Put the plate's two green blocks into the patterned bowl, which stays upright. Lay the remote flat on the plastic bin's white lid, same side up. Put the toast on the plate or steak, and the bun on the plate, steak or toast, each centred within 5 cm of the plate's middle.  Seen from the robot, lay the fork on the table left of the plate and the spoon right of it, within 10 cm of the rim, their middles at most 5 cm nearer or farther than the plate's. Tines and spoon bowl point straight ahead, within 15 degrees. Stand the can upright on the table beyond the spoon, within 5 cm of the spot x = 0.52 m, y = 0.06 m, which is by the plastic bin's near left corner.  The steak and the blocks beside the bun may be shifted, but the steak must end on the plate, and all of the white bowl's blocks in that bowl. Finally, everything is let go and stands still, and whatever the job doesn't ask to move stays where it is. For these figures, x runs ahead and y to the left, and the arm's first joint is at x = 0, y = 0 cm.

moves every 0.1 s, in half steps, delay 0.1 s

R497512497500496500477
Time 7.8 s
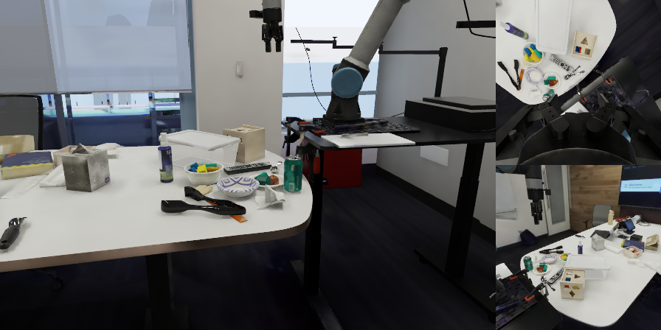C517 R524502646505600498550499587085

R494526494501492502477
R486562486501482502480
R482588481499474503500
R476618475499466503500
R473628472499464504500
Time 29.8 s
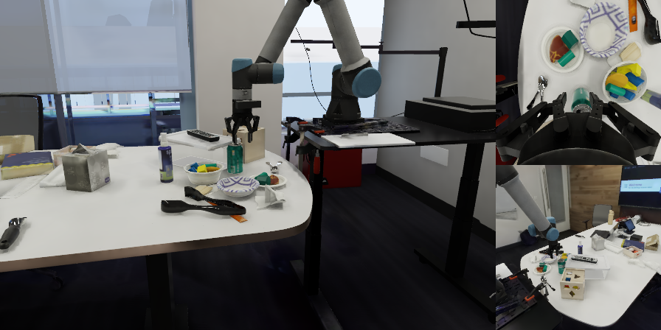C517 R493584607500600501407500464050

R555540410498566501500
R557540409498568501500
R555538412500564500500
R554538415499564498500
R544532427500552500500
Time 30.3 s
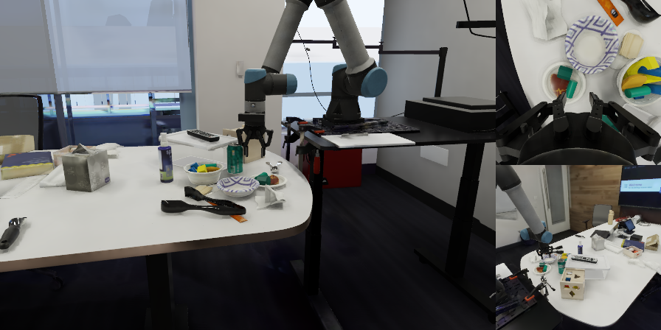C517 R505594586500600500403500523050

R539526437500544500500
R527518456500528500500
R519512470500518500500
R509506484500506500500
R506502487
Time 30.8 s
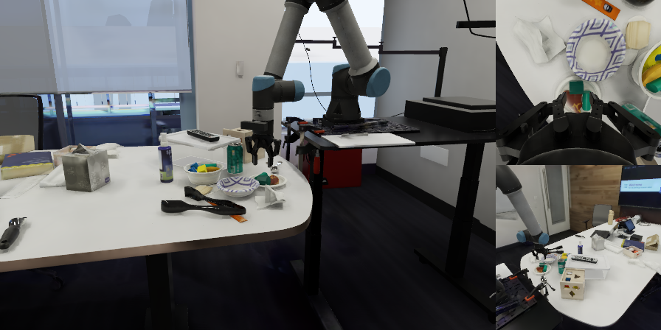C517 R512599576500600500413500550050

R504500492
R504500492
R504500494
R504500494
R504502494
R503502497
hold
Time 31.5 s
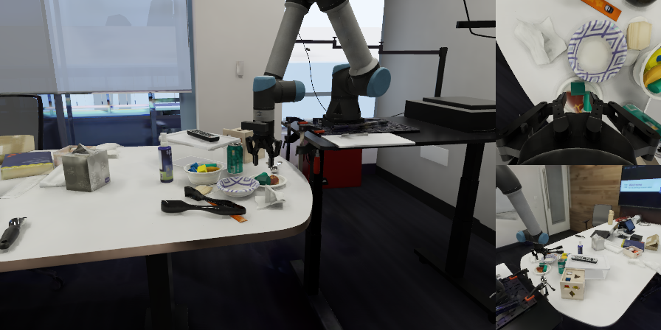C517 R512599575500600500413500550050

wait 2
R500516500500496500500
R498534501500492500500
R498556501500494500500
R498566501
R498556501
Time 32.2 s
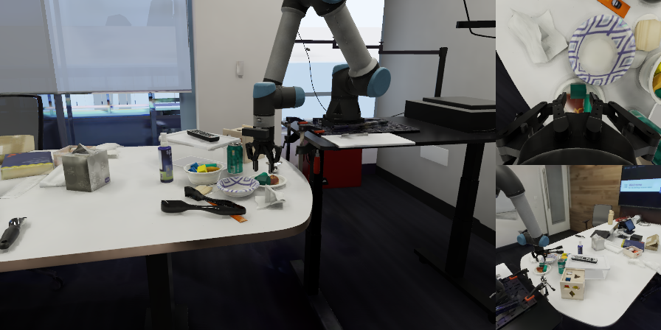C517 R512606575500600500411500546050

R498540501
R498518501500500500495
R498510501500500500495
hold
R498500501
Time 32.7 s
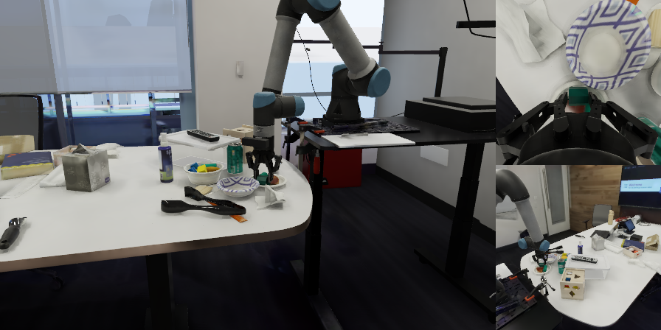C517 R512612575500600501411500547045

R498498501498500501493
R498498501498500501493
R499498503500500500460
R497496503500502500461
R497496503500502500462
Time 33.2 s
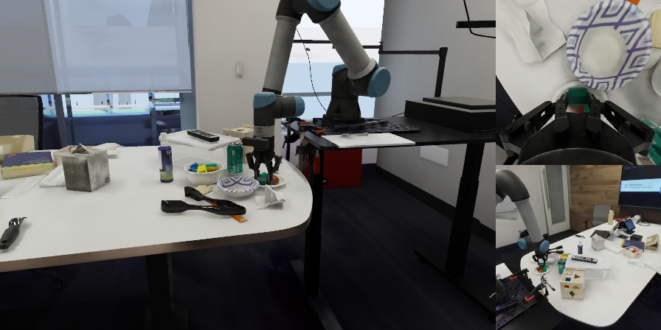C517 R512612574500600500411500546038

R496496501500500500462
hold
hold
hold
hold
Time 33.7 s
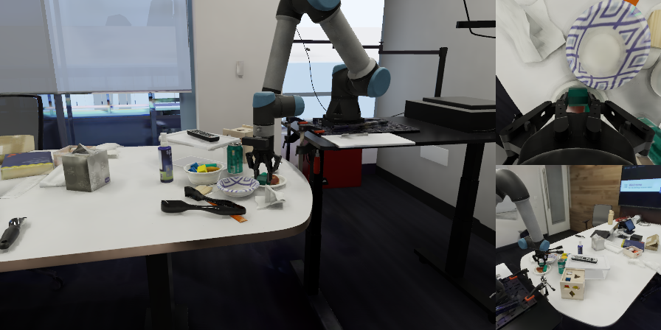C517 R512612575500600500411500546038

hold
R504486501
R508470499
R510452498
R511444496
R481452477
R452462456
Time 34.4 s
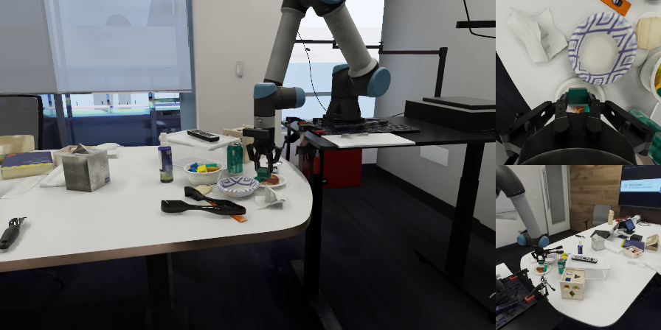C517 R512603575500600500412500547038

R413482429
R397496416
R402516418
R420526431
R458532455
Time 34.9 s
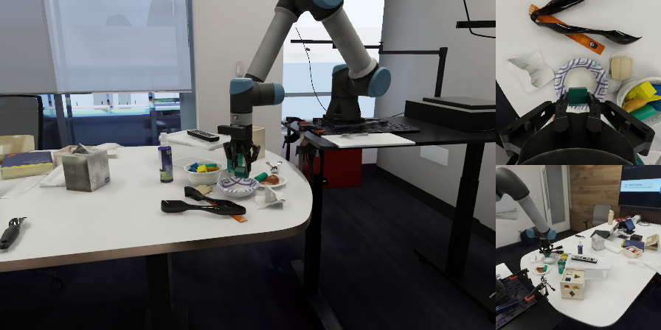C517 R491600560500600500412500547038

R482534473
R504524488
R507514491
R510506492
R510506492
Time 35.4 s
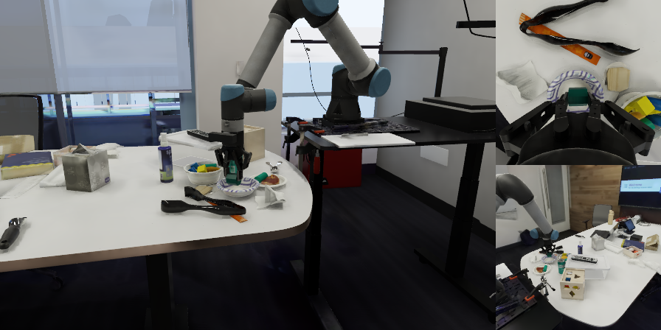C517 R485604557500600500412500547038

R510506492
R510506492
R507504495
R505502496
hold
hold
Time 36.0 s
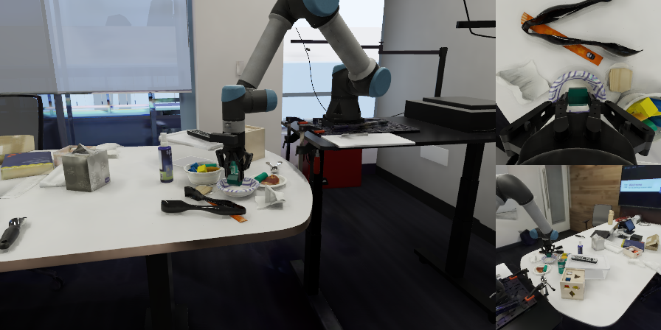C517 R487605556500600500411500546038

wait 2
R500516500
R500530500
R500538500
R500532500
R499518498
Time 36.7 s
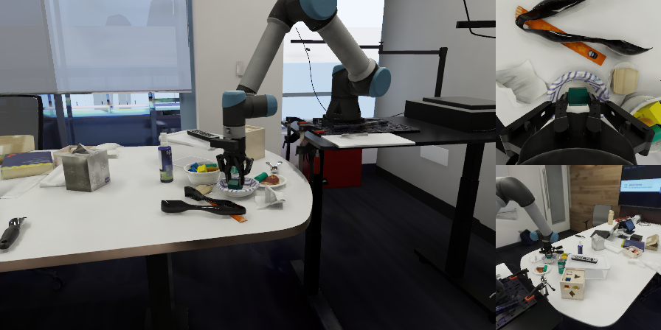C517 R487610556501600500411500546038

R499506498
hold
hold
hold
R500498500498502501515
R500498500498502501515
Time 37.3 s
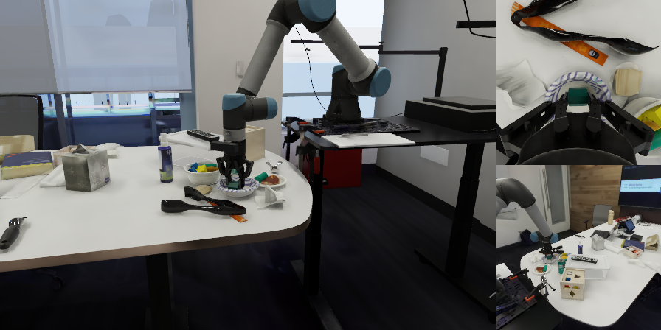C517 R487611556500600500411500546038

R500498500500500500515
R496498501500500500508
hold
hold
hold
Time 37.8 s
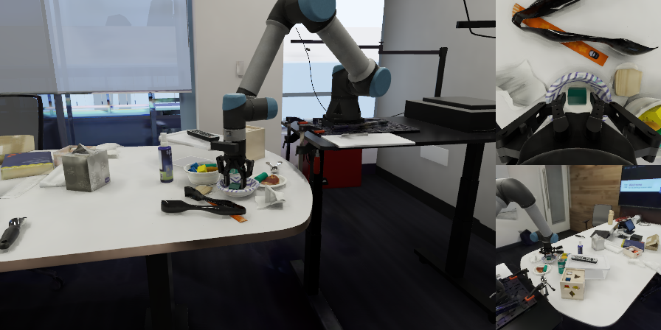C517 R487611555500600500412500547053

hold
R499484503
R498470501
R501460502500490500518
R501464504500478500518
R511470519500462500516
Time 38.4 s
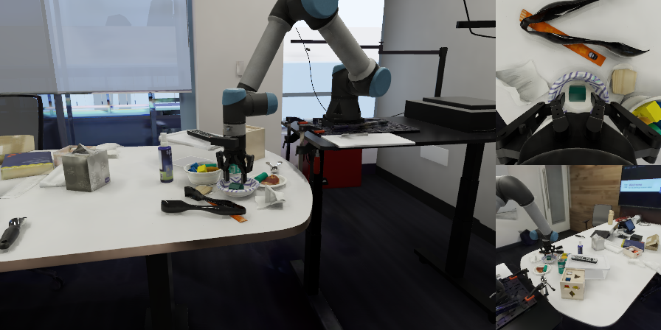C517 R487607555500600500411500546055

R520474533500454500500
R534480554500436500500
R540486562500426500500
R543492572500418500500
R543496572501420502500
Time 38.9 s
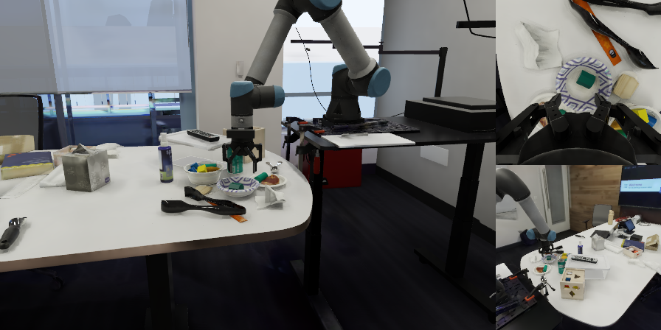C517 R495602565501600500400501498071

R544498574499418503500
R543498572498418501500
R543498572500420500500
R542498568500422500500
R534500560501434502500
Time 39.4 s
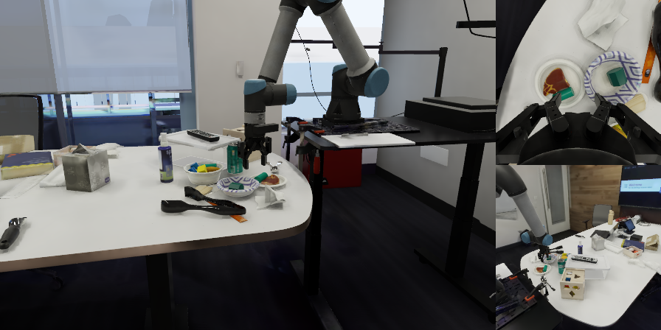C517 R506602580500600500422500437071

R527498550500444500500
R517498534500466500500
R511498524500476500500
R502500512501492502500
R500500506
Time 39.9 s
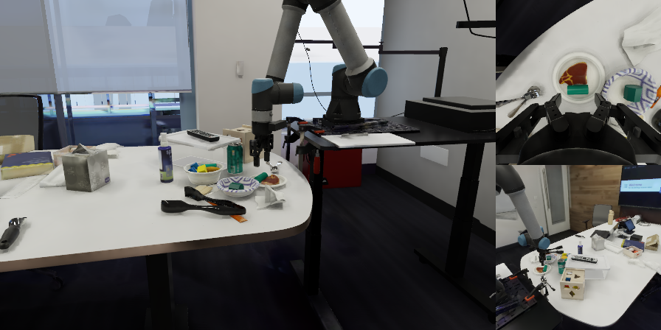C517 R511602589500600500449500414071

R497500503
hold
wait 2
R498518501500498500500
R496536499499496498500
R497558499
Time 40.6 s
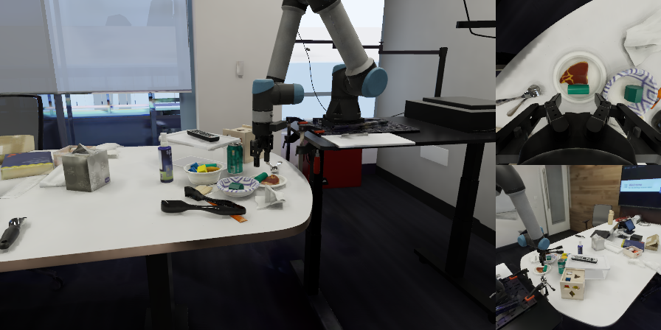C517 R511602589499600500449500414071

R497566499
R498556501
R498540501
R500520500500500500494
R500512500500500500494
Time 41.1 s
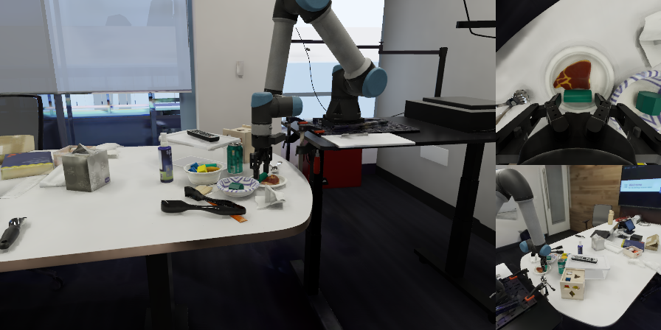C517 R511614589500600500451500413071

R498504501500500500495
R500502500
R500500500500500500493
R500498500500500500493
R500498500500500500460
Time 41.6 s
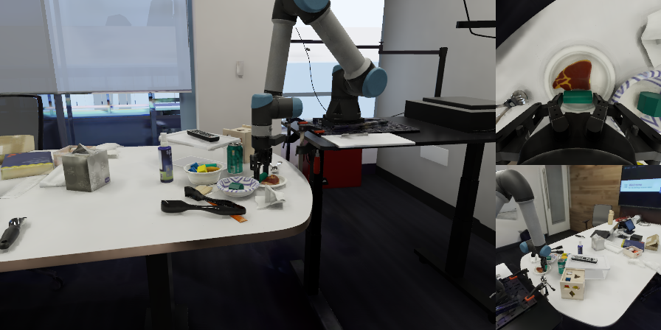C517 R511615589500600500451500413061

R500496500500500500460
R500498500500500500460
R500498500500500500460
R500498500500500500460
hold
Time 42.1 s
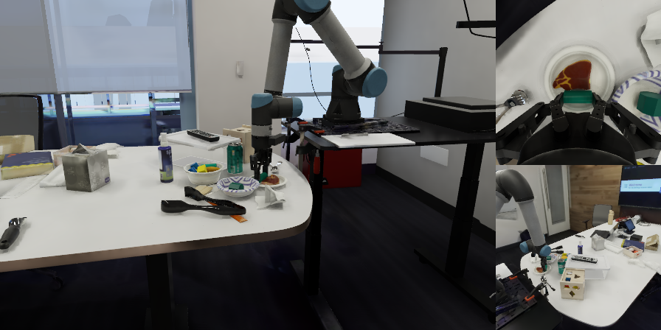C517 R511615589500600500451500413057

R500484500
R500470500
R500454500500512500490
R500448500500524500490
R494450496500540500490
R490454489500548500490
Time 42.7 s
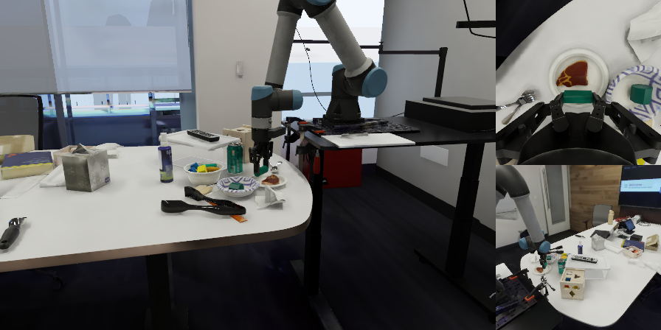C517 R511607589500600500442500418057

R480464475500558500490
R474470463500562500490
R464482447500572500490
R458488437501580502490
R454500432499584503490
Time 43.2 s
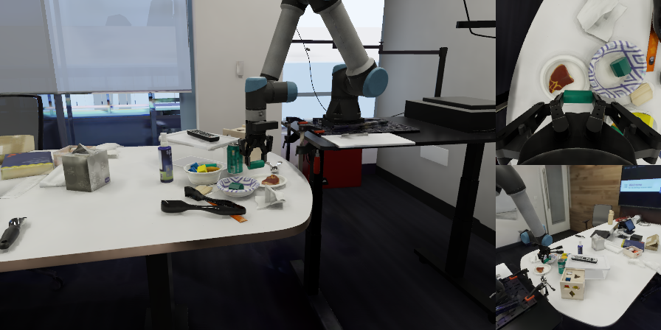C517 R504600583500600500410501457057

R457506433500584500490
R460514436499582498490
R462518435499582498490
R470526447500568500490
R478530457500558500490
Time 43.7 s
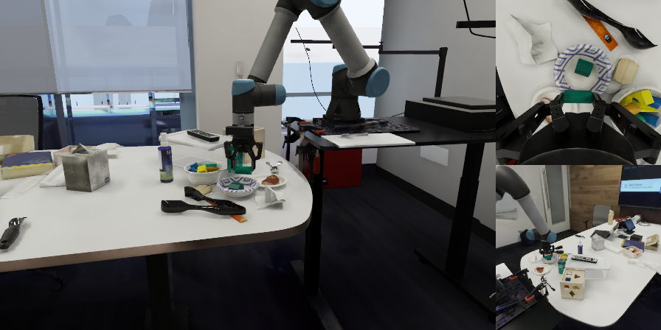C517 R493602569500600500403500522057

R493526475500536500490
R500522483500524500490
R507512491500508500490
R507508491
R508504493
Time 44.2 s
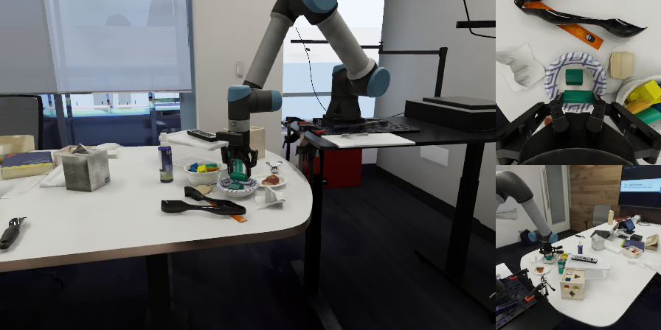C517 R490606565500600500411500546057

R505502492
R505502492
R504502494
R504502499
hold
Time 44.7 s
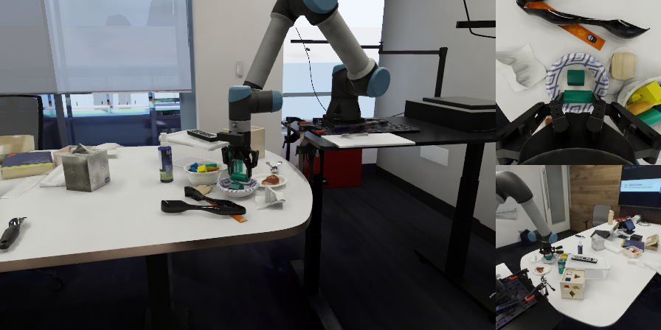C517 R491606565500600500411500545057

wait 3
R500510500
R502520499
R502532499
R499534498
R497530499
R497522499
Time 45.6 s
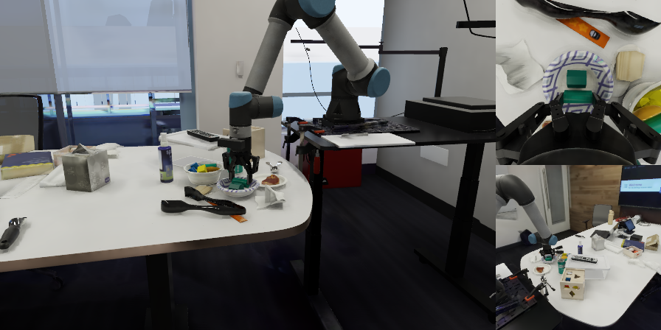C517 R492612565500600500411500545057

R500512500
R499504498
hold
hold
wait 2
R498500501500500500514
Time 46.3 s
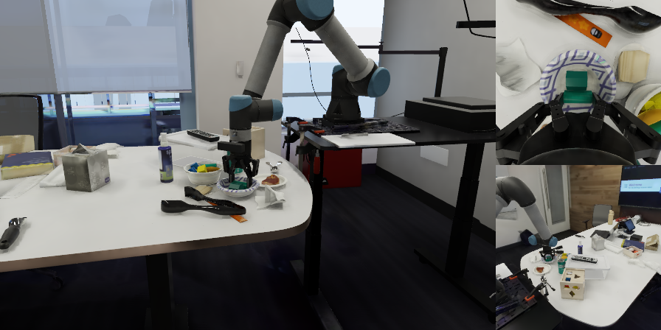C517 R492614564500600500411500545057

R500500500500500500509
R500500500500500500509
hold
hold
hold
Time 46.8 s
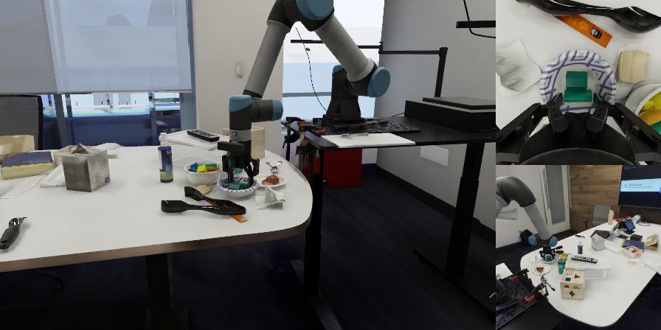C517 R492614564500600500411500545066

R500486500
R500474500
R490448502500500500505
R481432500500500500505
R438436499
R399454498500498500500
